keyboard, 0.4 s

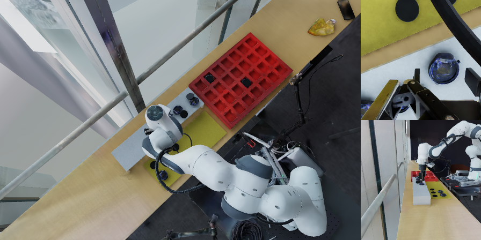R -99 1361 326, -2 100 0, -93 -1 -35, 66. Camera 1466, 1 96 28, 100 -1 0

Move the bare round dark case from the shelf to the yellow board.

> x1
